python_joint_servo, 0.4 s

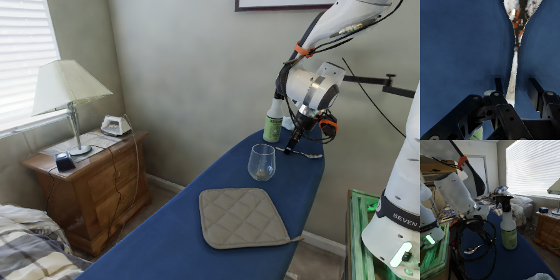R joints -19 4 -19 -154 63 169 -98, 324 -295 3, 31 -3 -95, 1 100 -3, 35. Camera 200 592 437, 43 -80 -42, -88 -47 -1
arm.servo_j([-0.325, 0.069, -0.335, -2.693, 1.095, 2.943, -1.702])
arm.gripper.move(0.035)

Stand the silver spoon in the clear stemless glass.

arm.servo_j([-0.324, 0.103, -0.328, -2.664, 1.116, 2.938, -1.718])
arm.gripper.move(0.034)
